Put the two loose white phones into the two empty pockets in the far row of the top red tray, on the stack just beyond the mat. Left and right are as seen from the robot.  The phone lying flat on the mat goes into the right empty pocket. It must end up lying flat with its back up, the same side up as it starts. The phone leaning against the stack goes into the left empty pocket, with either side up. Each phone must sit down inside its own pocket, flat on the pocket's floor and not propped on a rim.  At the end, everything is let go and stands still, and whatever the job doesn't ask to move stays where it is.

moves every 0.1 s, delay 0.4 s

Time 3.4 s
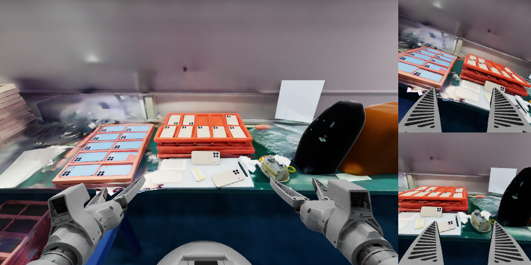C534 R573605335502535594600497500119e551566172 L441607334499536593595470512119e458567171 E500533

B520508500
B520508500
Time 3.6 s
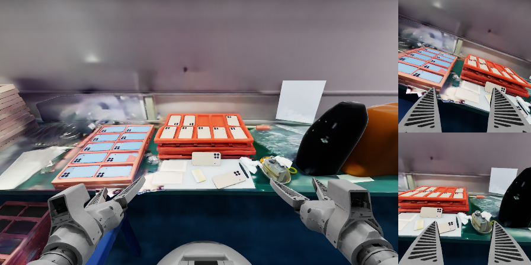C533 R574602337502535594600497499119e551563174 L441605336500536593595470512119e458564173 E500533

B520508500
B520508500
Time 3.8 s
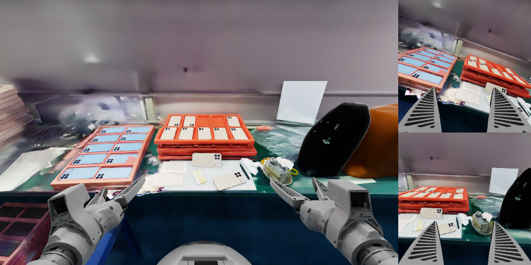C533 R574601338502535594600497499119e551563176 L441604338500536593595470512119e458563175 E500533

B520508500
B520508500
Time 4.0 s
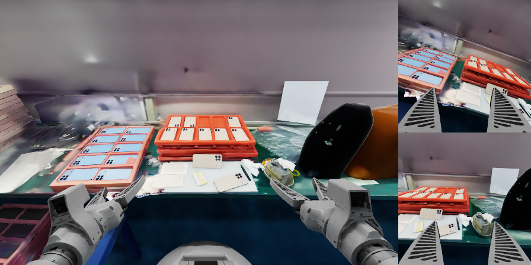C533 R575603337502535594600497499119e551564174 L442606337500536593595470512119e459565174 E500533

B521508500
B521507500
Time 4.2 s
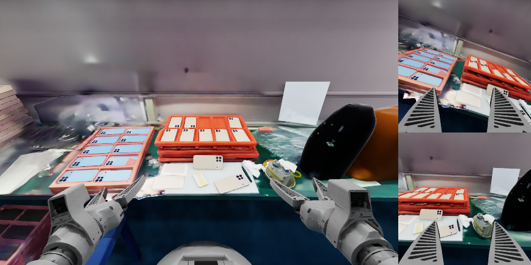C533 R577604338502535594600497499119e554566176 L444607338500536593595470512119e461567175 E500533

B521507500
B521507500
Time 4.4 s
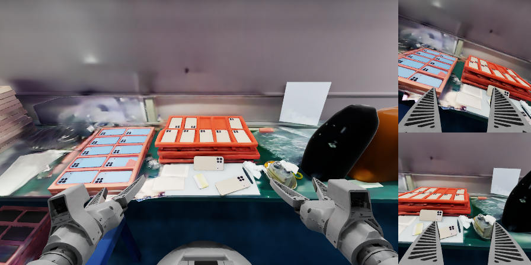C533 R573602337502535594600497499119e550563174 L440605336500536593595470512119e457564173 E500533

B520508500
B520508500
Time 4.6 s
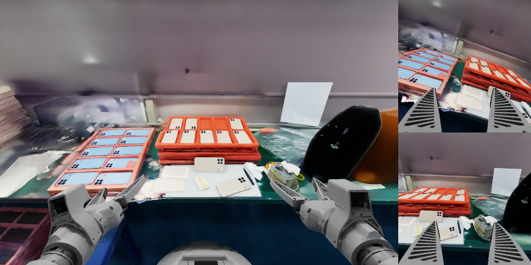C533 R567602336502535594600497499119e545564173 L435605335500536593595470512119e452565172 E500533

B520508500
B520508500
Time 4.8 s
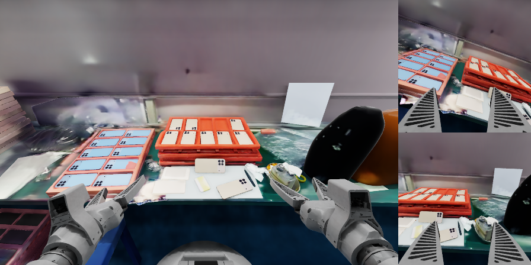C533 R573603334503535594600497498119e549565171 L441606334501536593595470511119e457565171 E500533

B520508500
B520508500
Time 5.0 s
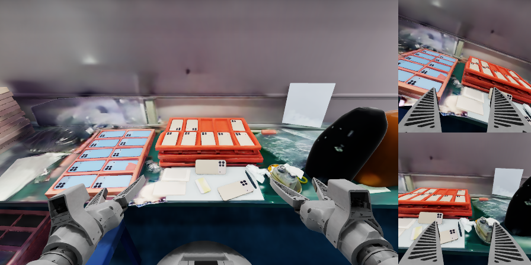C533 R573603334503535594600497498119e549565171 L441606334501536593595470511119e457565171 E500533

B520508500
B521508500
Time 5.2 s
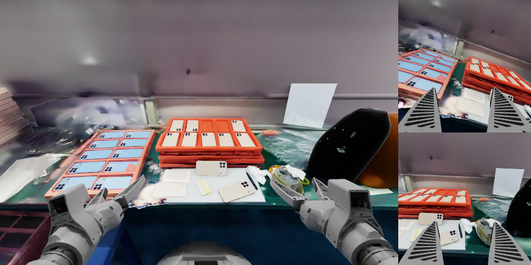C533 R573601339502535594600497499119e550562176 L440604339500536593595470512119e457563176 E500533

B521507500
B521507500
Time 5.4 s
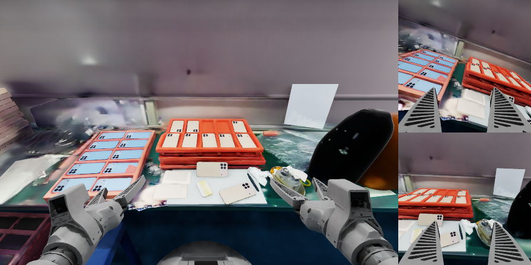C533 R573601338501535594600497500119e551562175 L440603336499536593594470513119e458563173 E500533

B521507500
B520508500
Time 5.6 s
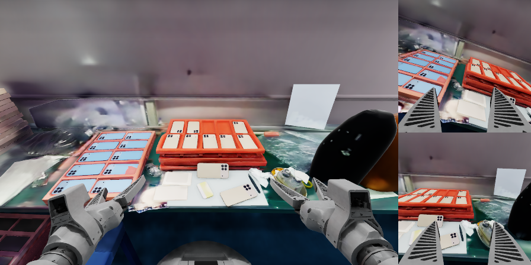C533 R574601338502535594600497499119e552562175 L442603337500536593595470512119e459563174 E500533

B520508500
B520508500
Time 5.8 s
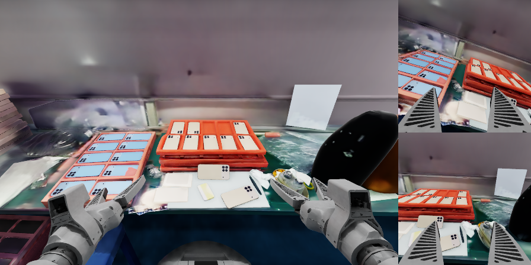C533 R573600338502535594600497499119e550562175 L440603337500536593595470512119e457562174 E500533

B520508500
B520508500
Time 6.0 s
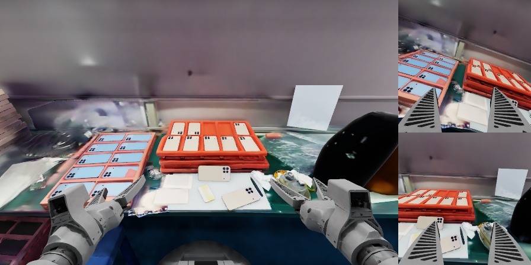C534 R570603337503535594600497498119e545565175 L438606338501536593595470511119e453566175 E500533

B520508500
B520508500
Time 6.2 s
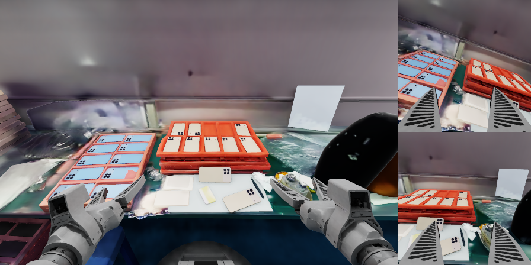C532 R569601340503535594600497498119e545563178 L437604341501536593595470511119e453564178 E500533

B521508500
B521507500
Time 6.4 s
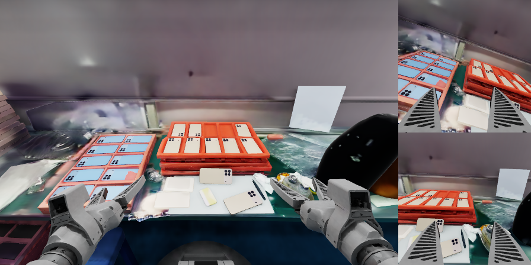C533 R574601337502535594600497499119e551563174 L442604337500536593595470512119e458564173 E500533

B521507500
B520507500
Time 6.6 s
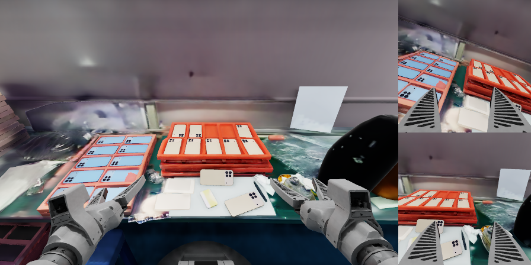C533 R574603342502535594600497499119e552564179 L442605342500536593595470512119e459565179 E500533

B520508500
B520508500
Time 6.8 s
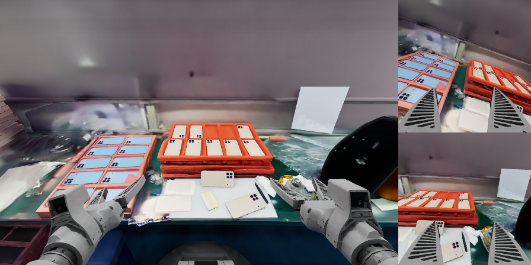C533 R576602335502535594600497499119e552563173 L443604336500536593595470511119e460564172 E500533

B520508500
B520508500
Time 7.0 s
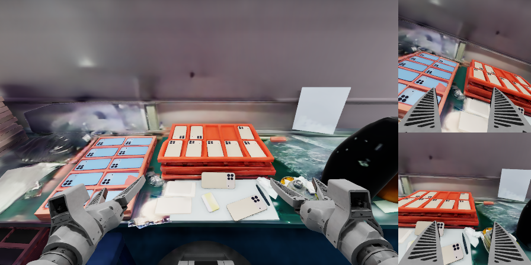C533 R572603339501535594600497500119e551565176 L440606338499536593594470513119e458565175 E500533

B521508500
B521508500
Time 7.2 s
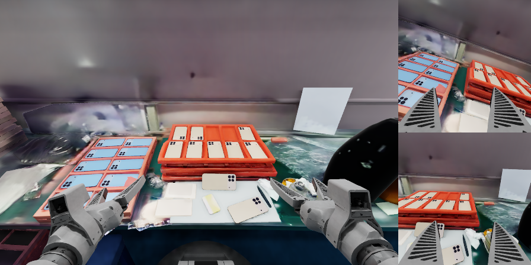C533 R574601339502535594600497499119e552563176 L442604338500536593595470512119e459564175 E500533

B521508500
B520508500
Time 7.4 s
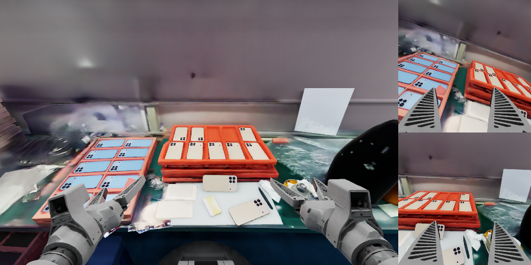C533 R574601338502535594600497499119e552563175 L442604338500536593595470512119e459564174 E500533

B520507500
B520507500
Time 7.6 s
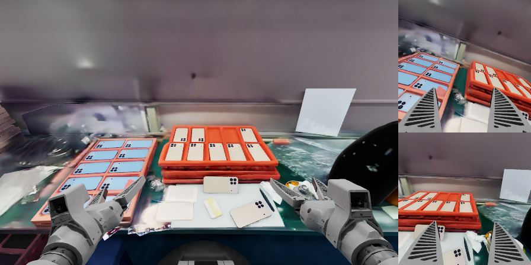C532 R573602338502535594600497499119e550563175 L440605337500536593595470512119e458564174 E500533

B520507500
B516506500
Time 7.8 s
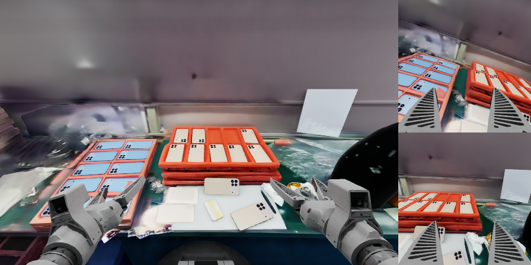C532 R574603338501535594600497500119e552564175 L442606336499536593594470512119e460565173 E500533

B511505500
B507503500
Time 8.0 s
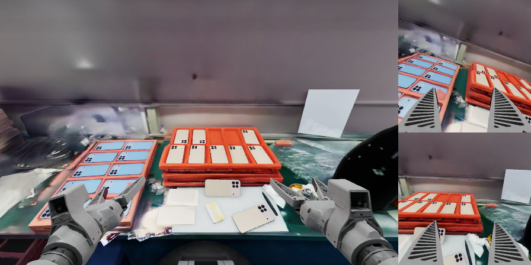C533 R575596339502535594600497499119e552558176 L443599339500536593595470512119e460558176 E500533

hold
hold
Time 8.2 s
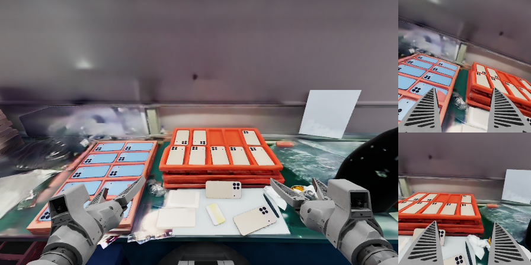C533 R576601335502535594600497499119e553563172 L444604335500536593595470512119e461564172 E500533

hold
hold
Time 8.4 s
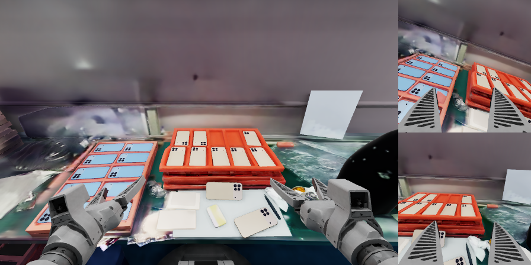C533 R573599334502535594600497499119e550560171 L441602334500536593595470512119e457561171 E500533

R499506500499494499500
R498512501498488497500
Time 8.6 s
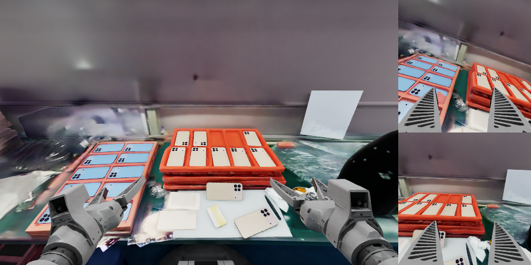C533 R573599334502535594600497499119e550561171 L441602334500536593595470512119e457561171 E500533

R497517503497483496500
R496519504496480496500
R496520504496479495495
R496520505497478495495
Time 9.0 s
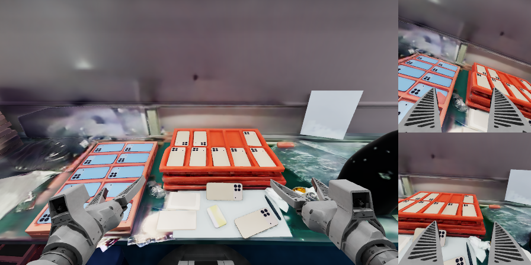C533 R573600334497536593600495505119e553563172 L441602334500536593595470512119e457561171 E500533

R496520505497478495500
R496518506497479495500
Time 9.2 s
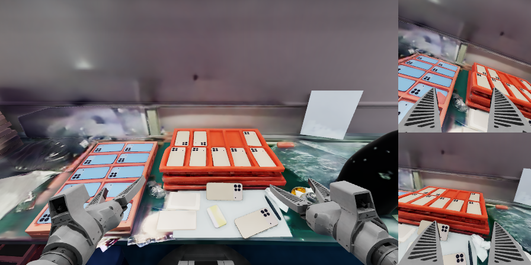C533 R573604334486539591598493518119e560568175 L441602334500536593595470512119e457561171 E500533

R497518505497479495500
R498518505497478495500
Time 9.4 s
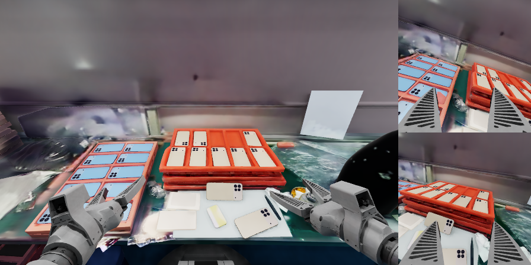C533 R572609335474543587594490533115e570573179 L441602334500536593595470512119e457561171 E500533

R498518505497478494494
R499517506498479494494
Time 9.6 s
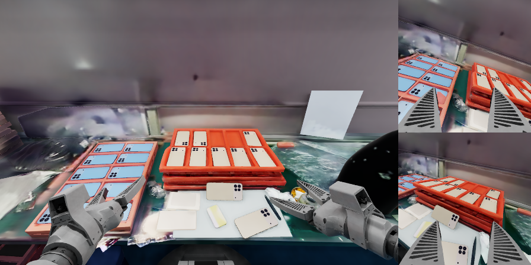C533 R571613335463546581588489547114e581576184 L441602334500536593595470512119e457561171 E500533

R498519506497478494495
R499520506497478494500
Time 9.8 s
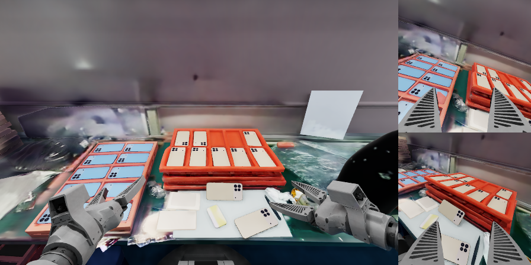C533 R570618335452550573579488560114e590578191 L441602334500536593595470512119e457561171 E500533

R501518507498479494500
R501517506498479494500e538483551
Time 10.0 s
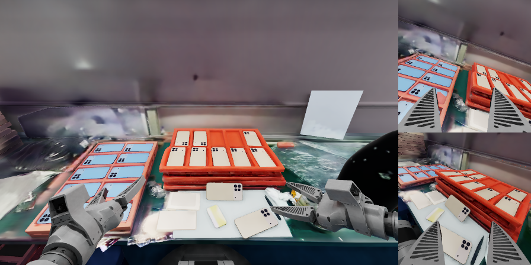C533 R570622336444553563568487572109e599579199 L441602334500536593595470512119e457561171 E500533

R502517507497478494500e537477555
R503518506497478493500
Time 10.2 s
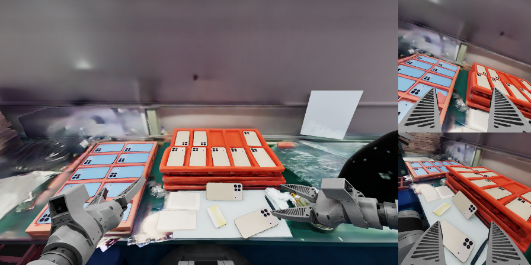C533 R569627336436557552556487582106e607579208 L441602334500536593595470512119e457561171 E500533

R505514511499479493494
R504511513499479494494e510489562
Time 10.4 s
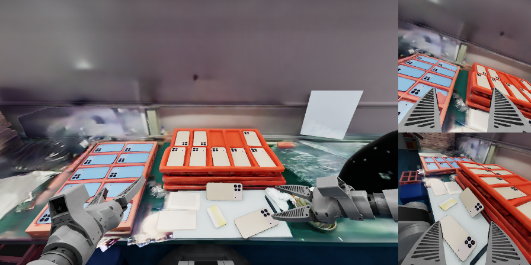C533 R568631336431560541542488590106e613578217 L441602334500536593595470512119e457561171 E500533

R506509516500479494500e503493564
R509505521501480494500
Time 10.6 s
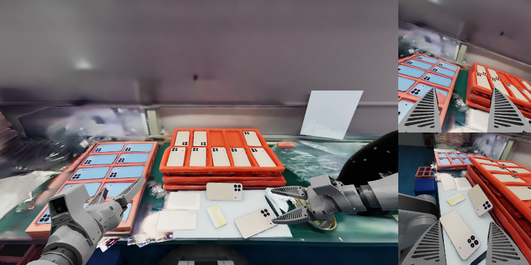C532 R567637335428564527527490596106e619574228 L441602334500536593595470512119e457561171 E500533

R504505522501480495500
R505504523501480495500e498469573
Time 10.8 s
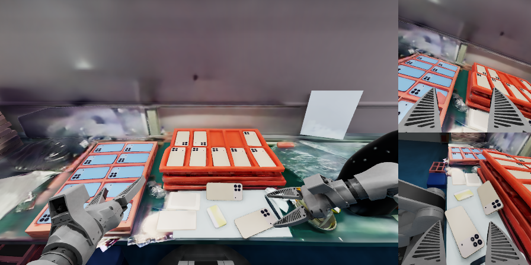C532 R566642334427567513511493599100e622573240 L441602334500536593595470512119e457561171 E500533

R507502524502481495495e494467571
R509501524502481495495e488467570
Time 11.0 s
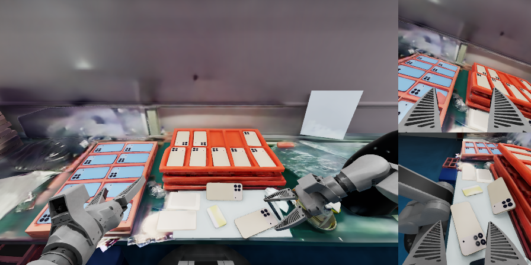C532 R566647333429570499496497600099e622571251 L441602334500536593595470512119e457561171 E500533

R509495525503487496500e490474553
R509490525504492497500e493480536
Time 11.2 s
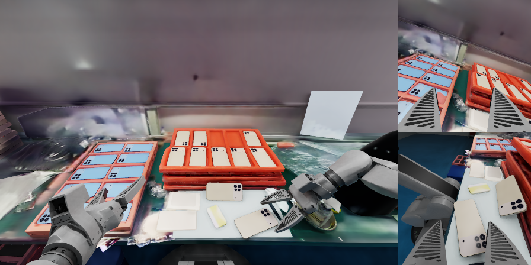C532 R566651333431571489484499599099e622569261 L441602334500536593595470512119e457561171 E500533

R505485526506497499500e497488518
R500492512503499500500
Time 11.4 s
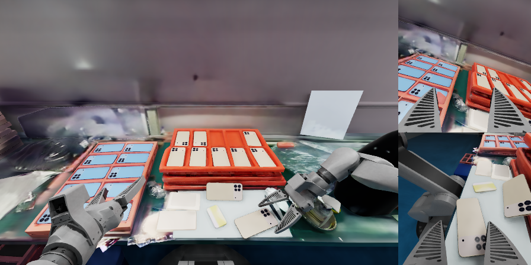C532 R565654333433572482475502597095e621566270 L441602334500536593595470512119e457561171 E500533

R499498501
hold
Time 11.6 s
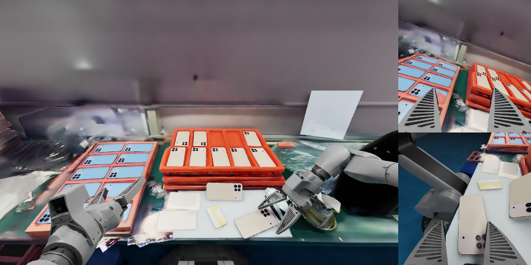C532 R567655334436573476468503595094e620562278 L441602334500536593595470512119e457561171 E500533

hold
hold
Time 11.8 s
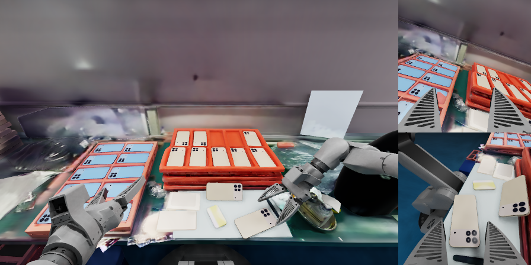C532 R568652339437575478467500594094e619560281 L441602334500536593595470512119e457561171 E500533

R491506496
R483511493
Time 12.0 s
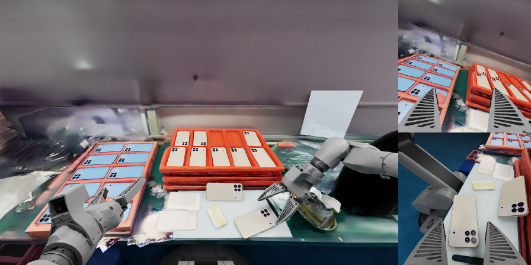C532 R568652339437575478466499594094e619560281 L441602334500536593595470512119e457561171 E500533

R480516489
R480517488
R485517490
R490516492e499499502
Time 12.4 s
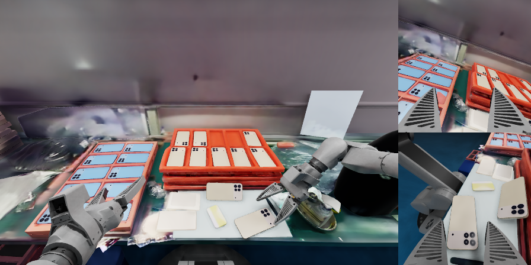C532 R565653339437575478466499594094e619560281 L441602334500536593595470512119e457561171 E500533

R493514494e499498503
R494505505
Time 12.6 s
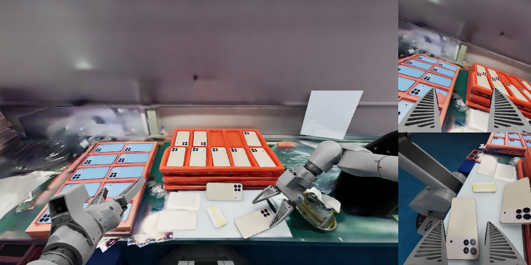C532 R561655338437575479466499594094e619561280 L441602334500536593595470512119e457561171 E500533

R496503503
R498503499
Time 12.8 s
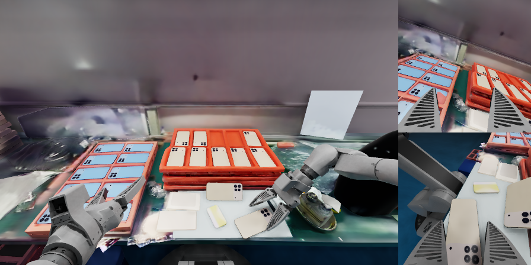C532 R559659335437575478466500594094e619561280 L441602334500536593595470512119e457561171 E500533

R499503498
R500503498
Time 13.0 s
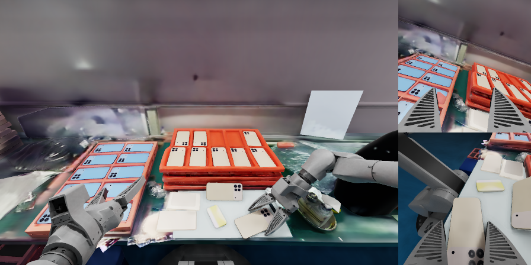C532 R557662334438575478466500594094e619561280 L441602334500536593595470512119e457561171 E500533

R500502498
R500501498
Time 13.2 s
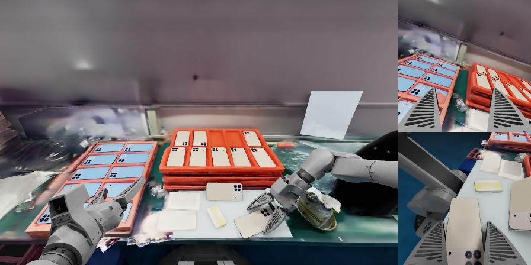C532 R557662335437575478466499594094e618561281 L441602334500536593595470512119e457561171 E500533

R499501498
R499501498
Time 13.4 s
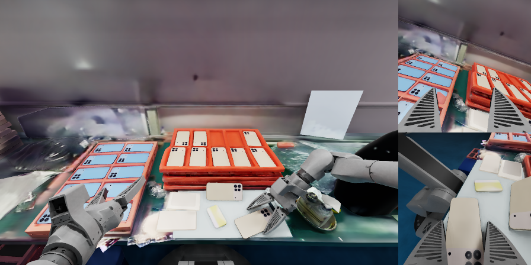C532 R557662335437575478466499594094e618561281 L441602334500536593595470512119e457561171 E500533

R500501498
hold
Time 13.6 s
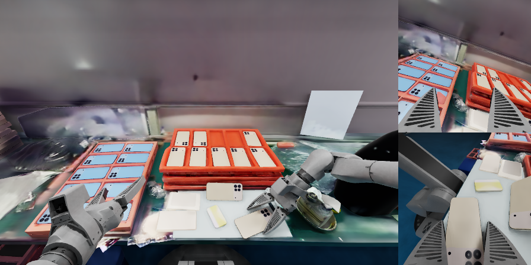C532 R557662335437575478466499594094e618561281 L441602334500536593595470512119e457561171 E500533

hold
hold
hold
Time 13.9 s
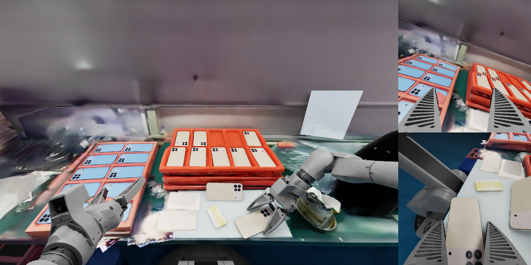C532 R557662335437575478466499594094e618562281 L441602334500536593595470512119e457561171 E500533

R500500500500500500469
R500500500500500500469
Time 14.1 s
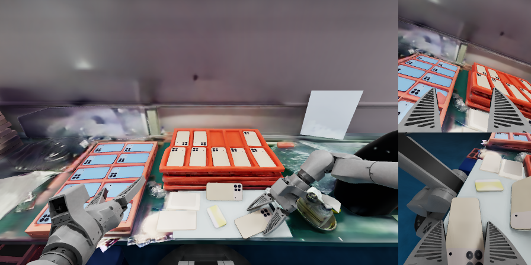C532 R557663335437575478466499594094e618562281 L441602334500536593595470512119e457561171 E500533

R500500500500500500486
R500500500500500500486
R500500500500500500486
